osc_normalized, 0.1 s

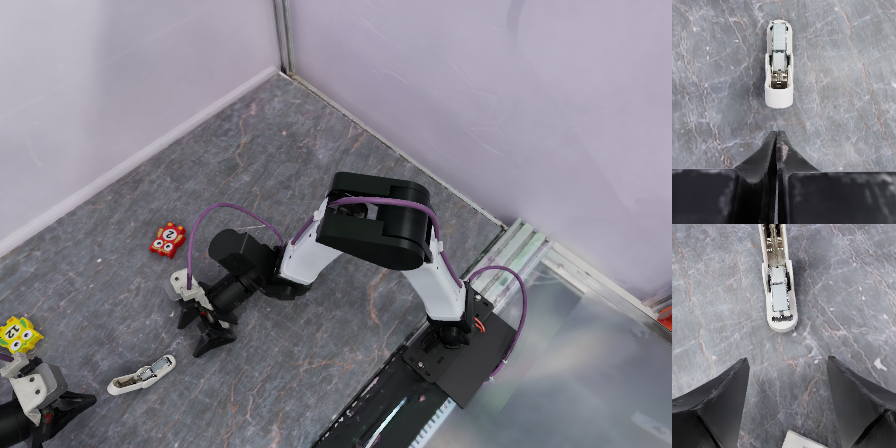R 324 38 37, 16 94 -30, 98 -18 -5, 59. L 340 206 79, -8 -81 -58, -100 10 0, 0. Camera -1 8 805, 34 -36 -87, -72 -70 1

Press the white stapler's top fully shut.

[0.007, 0.008, -0.011, 0.008, 0.000, 0.001, -0.41, 0.000, 0.000, 0.000, 0.000, 0.000, 0.000, 1.00]
